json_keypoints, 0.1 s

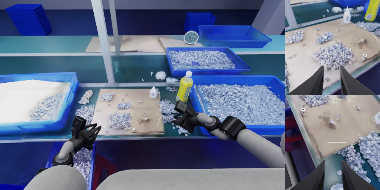R 452 -102 132, 44 62 -65, 88 -44 18, 23. L 410 256 141, 83 -47 -29, -50 -87 0, 23. Base. Camera 65 60 690, 70 -1 -71, -1 -100 1
{"right": {"points": [398.9, -176.5, 210.0, 432.9, -92.7, 128.2, 471.1, -112.0, 135.8]}, "left": {"points": [310.6, 312.6, 175.7, 399.5, 237.0, 140.5, 420.9, 274.3, 140.6]}, "base": [0.0, 0.0, 0.000]}

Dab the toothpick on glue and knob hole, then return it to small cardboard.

{"right": {"points": [415.4, -172.6, 214.2, 437.0, -92.5, 124.7, 477.8, -106.6, 132.8]}, "left": {"points": [310.5, 312.2, 175.6, 399.4, 236.4, 140.5, 421.2, 274.6, 140.7]}, "base": [-0.2, -0.1, 0.000]}
